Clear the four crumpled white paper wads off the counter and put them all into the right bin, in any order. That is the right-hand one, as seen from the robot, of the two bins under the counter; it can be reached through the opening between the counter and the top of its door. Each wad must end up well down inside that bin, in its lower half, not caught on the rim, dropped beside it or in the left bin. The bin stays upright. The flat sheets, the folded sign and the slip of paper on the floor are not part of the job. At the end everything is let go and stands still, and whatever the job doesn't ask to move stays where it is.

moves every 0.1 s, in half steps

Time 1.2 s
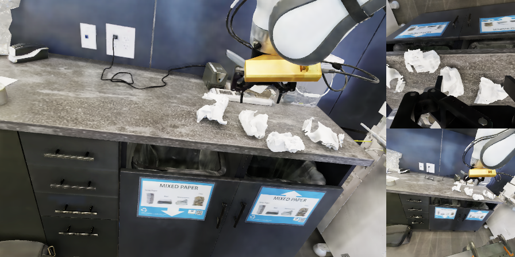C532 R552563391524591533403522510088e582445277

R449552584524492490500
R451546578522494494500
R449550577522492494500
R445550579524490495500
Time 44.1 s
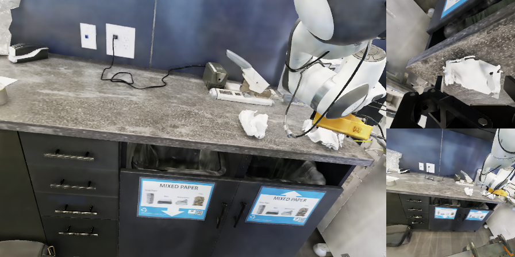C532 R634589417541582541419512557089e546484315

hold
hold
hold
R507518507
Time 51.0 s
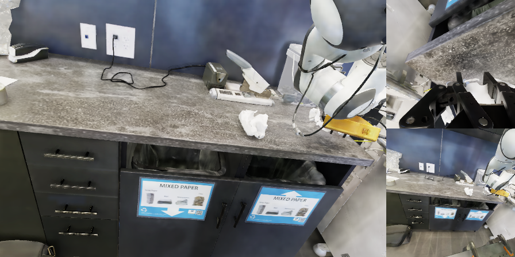C532 R646593423539582541417512554037e557486323

R515498449492480519490
R518494424491470526490
R512492408496464529490
R501488400501458530490
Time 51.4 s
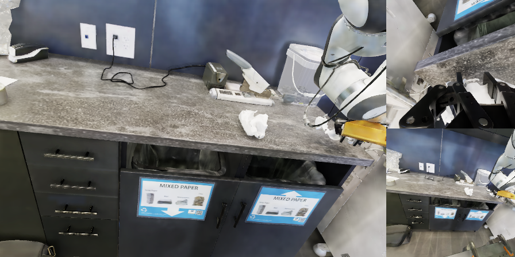C532 R652595414530587539411510545037e564480323

R489490399506456526490
R479494399508456523490
R471492425508466516490
R471504427508468513490e571432446
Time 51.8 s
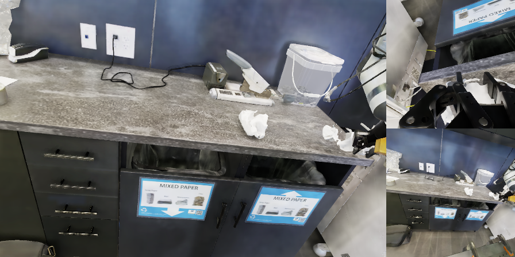C532 R655596401515589543404502529037e576469318

R471516427509466511490e566444454
R475518435509472509490
R484528434511472508490
R483538438513470507490
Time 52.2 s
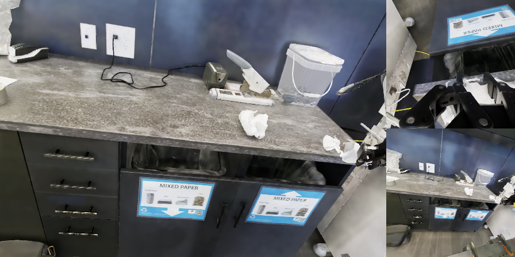C532 R654602391505588546401498516037e582466316

R483544441512470504490
R485558449512470501490
R487570461511472498490
R488584469512472497490
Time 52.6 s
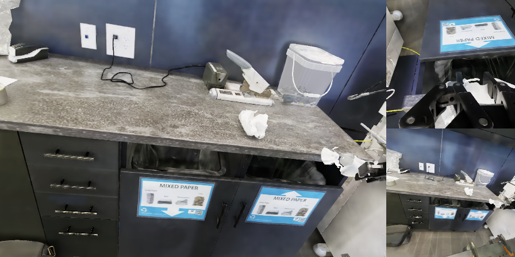C532 R652610384496586551400495501037e586468318

R490596483512476494490
R494604495513478492490
R494606508514478491490
R496602529517480490490
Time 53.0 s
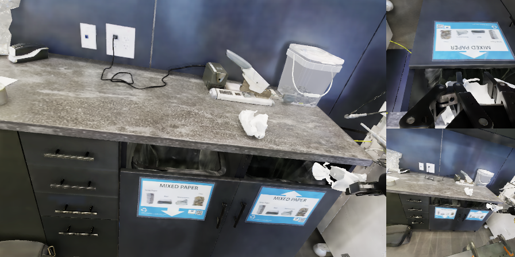C532 R650624383491582556401497490037e588478326

R498598543520484490490
R499594553520486490490
R496584566521488491490
R495574578523490492490
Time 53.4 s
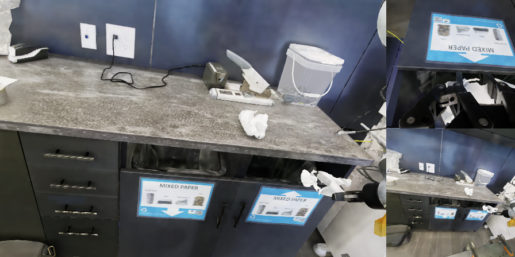C532 R648636390489577563401500483037e589490333

R495564585526492494490
R494552590527494497490
R494542594528496498490
R494534597527498500490
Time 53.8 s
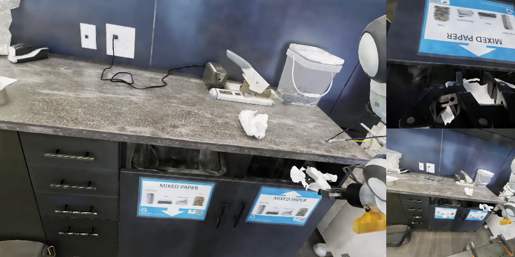C532 R645643403486568572402502480037e590501337

R493526599528500503490e512568518
R492520600528500503490e511568515
R490518599526502504490
R487520599527504507490
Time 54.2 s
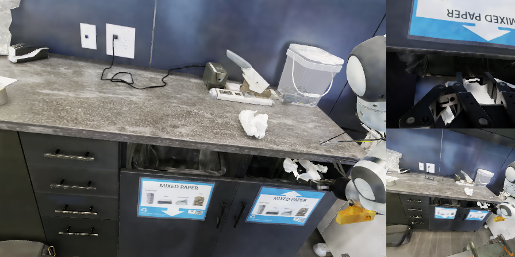C532 R642645417483558580402501479037e591509339

R487520597526504509490
R491518587523506509490
R500516562517506507490
R504514552515508506490
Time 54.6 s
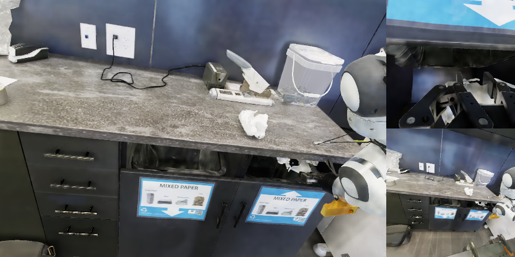C532 R639647429481549585402499479037e593517340

R503510547513508507490
R503508544511508505490
R501508540511508505490
R503508534509508504490e528518498
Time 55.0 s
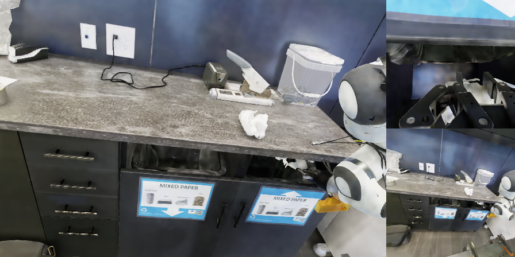C532 R637647435481545587402498480037e594520340

R506508522506508505490e530512497
R509508519505508504490
R512506518504508501490
R508508520504506501490
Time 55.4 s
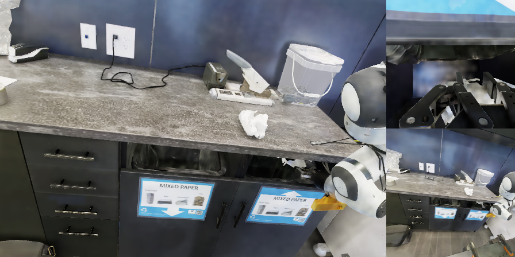C532 R637648437481542589402496480036e596522340

R504508522506508499490
R505510516503508500490
R509510511501508498490e524504498
R510508507501506498490e524500498
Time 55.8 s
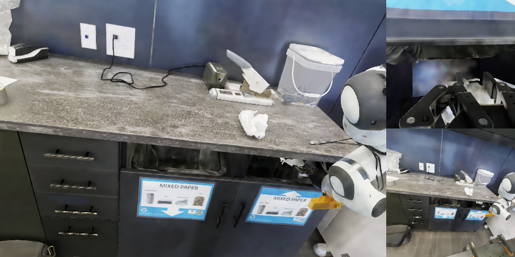C532 R636648439481540589402495481036e597523340

R514506505502506497490
R512504504501506496490
R509506501501504496540
R506504502501504496540
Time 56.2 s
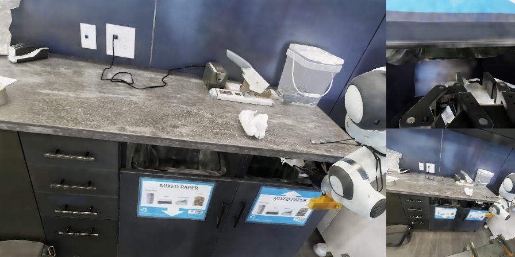C532 R637649440482540590402495483041e599523340

R504500501500502497540
R504498501500502497540
R502496501500502500533
R500496500500502500524
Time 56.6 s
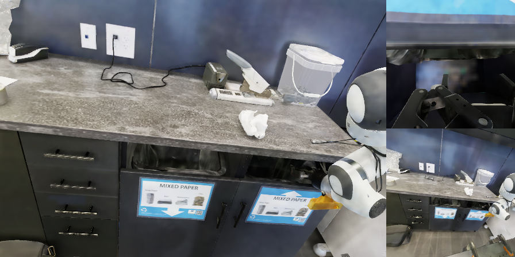C532 R638649440483540590402496483079e600523340

R498496499500500500514
R501496498500500500505
R501496498
R501496498
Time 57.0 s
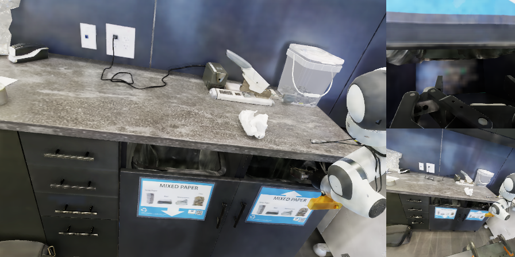C532 R638649440483540590401496483089e600523340

R501496498
hold
hold
hold
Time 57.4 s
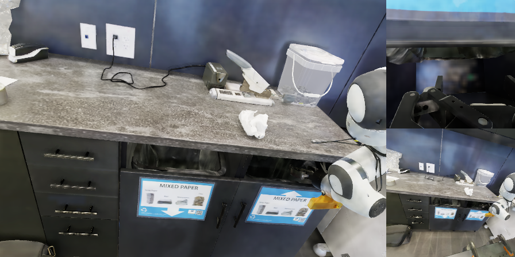C532 R638649440483540590401496483089e600523340

hold
hold
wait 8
R496494478502498504500
R497486453504494508500
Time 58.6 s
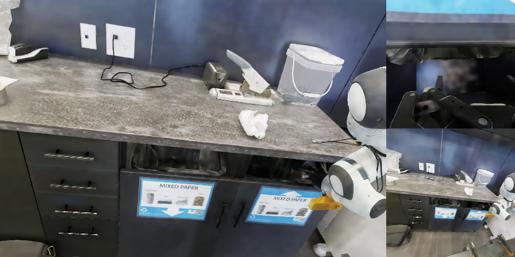C532 R638648439483540590401496483089e600522340

R493478428502492511500
R493470411498490513500
R490464409498490513500
R478456410493490513500
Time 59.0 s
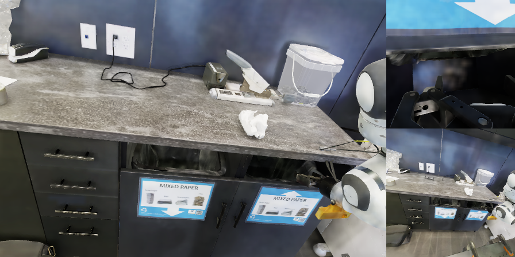C532 R637646427477540589403491479089e601516339

R470450412489490512500
R462448413485490511500
R468456438489492509500
R453442432485492507500
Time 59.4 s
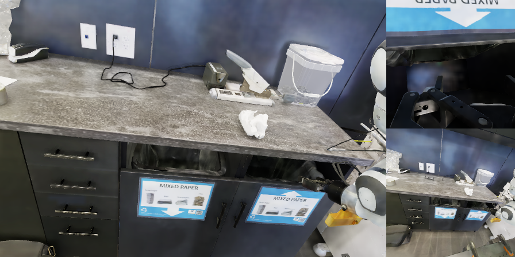C532 R633641416472544585404487476089e600506337

R439432421481490506500e443402476
R422414414478490504500e431382465
R413398415479490502500
R407382430483492500500
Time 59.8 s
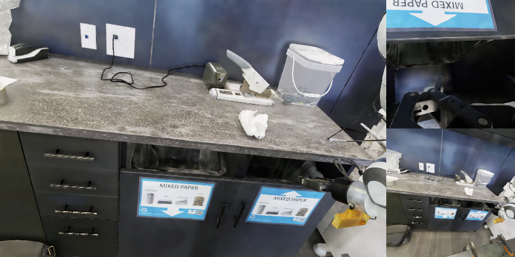C532 R623632404467551579406485471089e592492333

R408374443486492499500
R410366467488492499500
R413362484491490499500
R412364513494488498500
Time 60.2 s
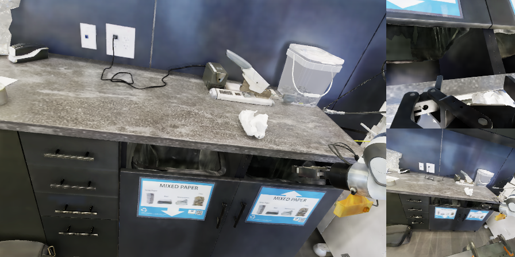C532 R607615399463556574407486465089e585474322

R414370534496488499500
R424392551496488499500
R437416556497490498500
R453438555497492498500
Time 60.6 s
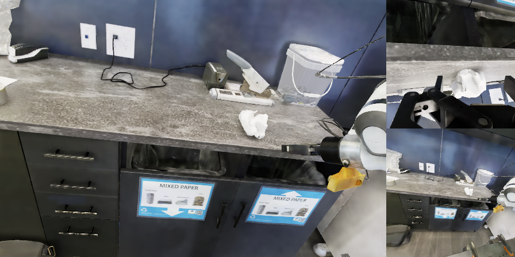C532 R594600403459557571410486458089e581462312

R475462548
R482472549497496498500
R486480549
R485480551497496500500
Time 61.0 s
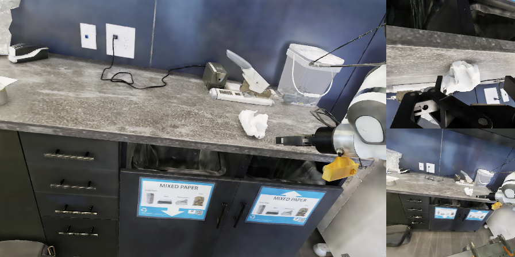C532 R589597407457558569411487455089e580461309

R486480549
R490482547
R498488540
R497490538497500498500
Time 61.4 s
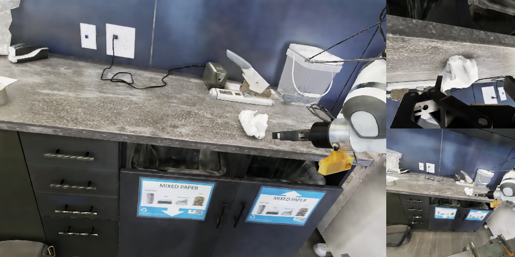C532 R586595410455557568412487454089e579461309

R497490538
R495488541
R494488543497500498500
R496490539
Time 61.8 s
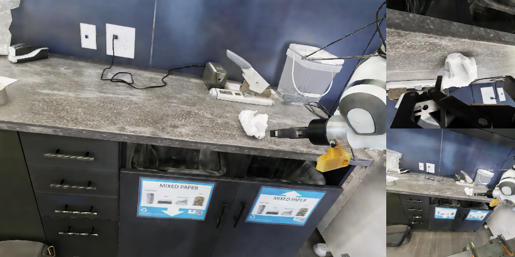C532 R584594411455558568413487453089e579461309

R500492534
R505494531
R507496527
R507498525
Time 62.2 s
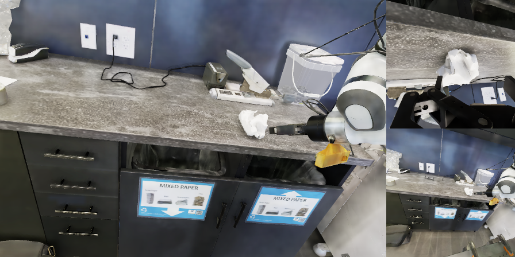C532 R584593414455558568413487453089e578461309

R504502518
R503508510
R502510504
R500508500
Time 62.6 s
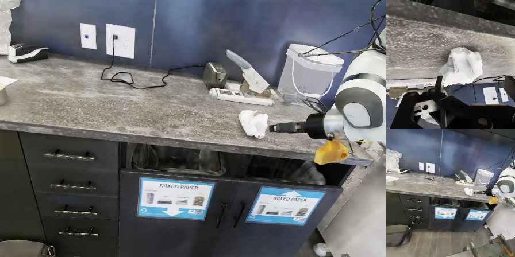C532 R585593415456559567412487454089e578462310

R500504500
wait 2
R498496499
R500496497
R500496497
R500496497
R500496497
R500496497
R500496497
R500496497
R500496497
R500496497
R500496497
R500496497
R500496497
R500496497
hold
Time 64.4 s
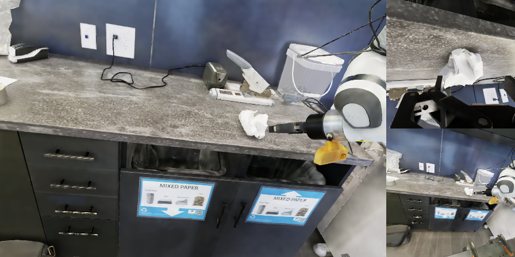C532 R585593416456559567412487454089e578462311

hold
hold
hold
hold
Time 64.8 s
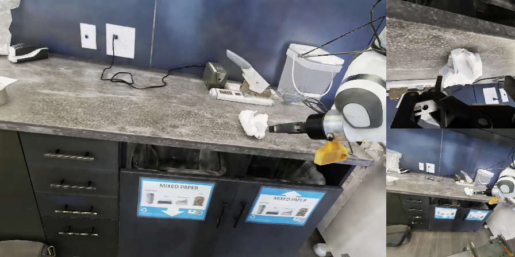C532 R585593415456559567412487454089e578462310

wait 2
R488514516
R478528531498498499500
R465546549
R458564568
R467562563
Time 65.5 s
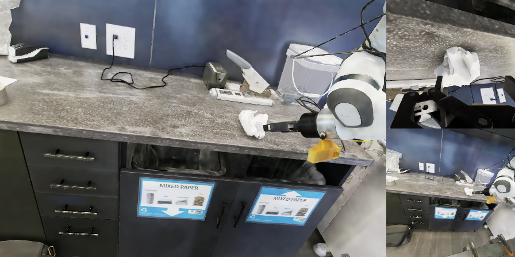C532 R580595419454559567413487452089e576464313

R469570567
R471572568
R476566564
R481560558
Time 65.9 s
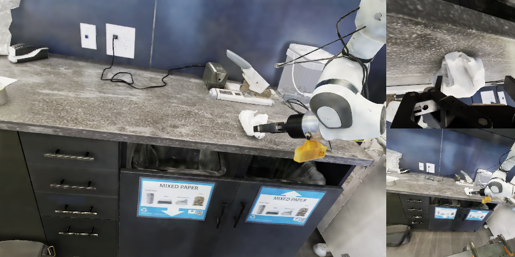C532 R575601425454559566414487451089e573470318

R488550543
R494540535
R497532528
R498528523
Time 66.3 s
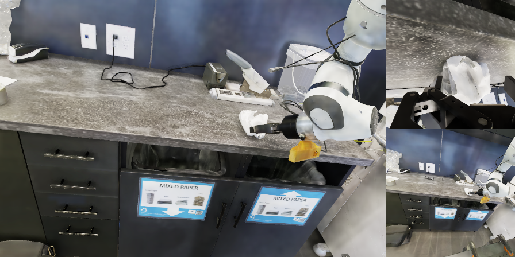C532 R574603428454559566414487451089e571474320

R499526519
R500526517
R500526517498504499460
R500526517498504499460
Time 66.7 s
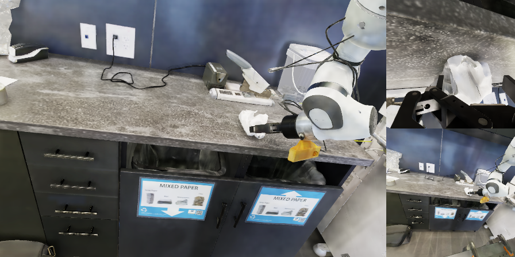C532 R574604429454559566414487451080e571474321

R499524514498504499460
R500520510497504500460
R501512506498502499460
R502502504500500500460
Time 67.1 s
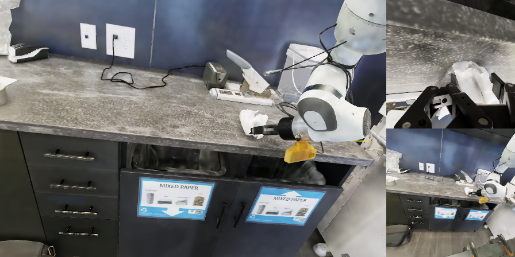C532 R574607430455560566413487453053e570477323

R504500501500500500460
R504500498500500500460
R504500498500500500460
R504500498
R504500498
R504500498
hold
R505482494
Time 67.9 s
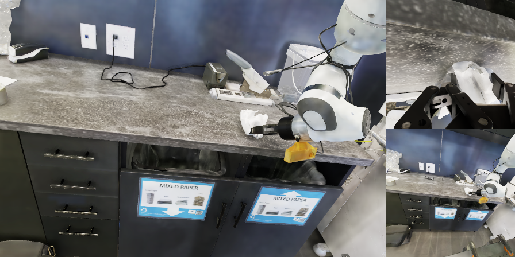C532 R574607431455560567413487453053e570477323

R507466490
R511442485
R510420480
R504406474
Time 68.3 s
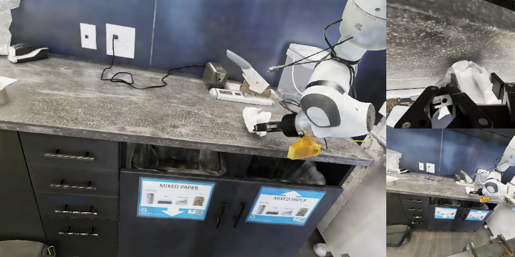C532 R577603431457560567412488454053e572474321

R501402468
R495424466
R489448467
R485470469
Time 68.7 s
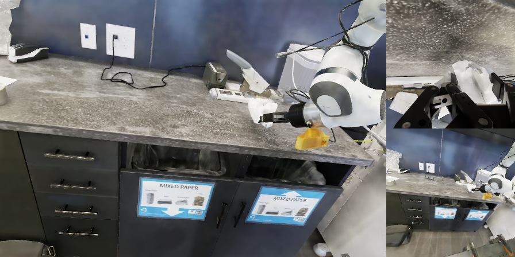C532 R578594430457560568412488454052e574468317

R486482472
R486486478
R489486487
R494488495
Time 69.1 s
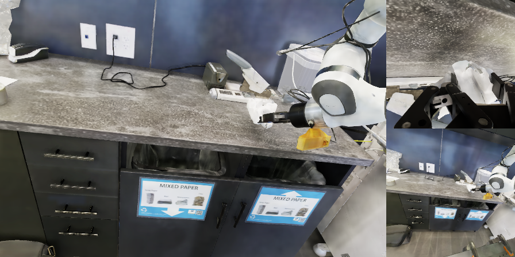C532 R576592427456560566413487453052e574466314

R499492502
R500498503
R502502504
R500504503
R500502503
R500502503
R500504503
R500504503
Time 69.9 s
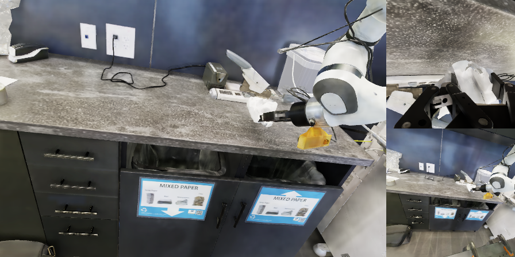C532 R576591427455560566413487453052e574466314

R500504503
R502504504
R503504502
R503504502
R503504502
R502504504
R500502503
hold
R499500504
R501500506
R510500483
R518500461500500503490
